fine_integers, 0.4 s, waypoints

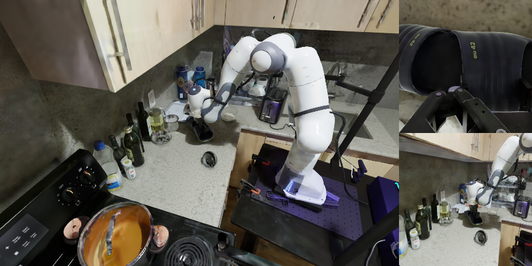R 571 -153 68, 4 -33 -94, -84 50 -20, 58. Camera 120 721 816, 37 -69 -62, -88 -47 0
57052,-15340,6789,14411,-26055,4642,5833

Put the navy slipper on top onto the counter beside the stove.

47582,-9966,7938,14383,-26072,4642,1943
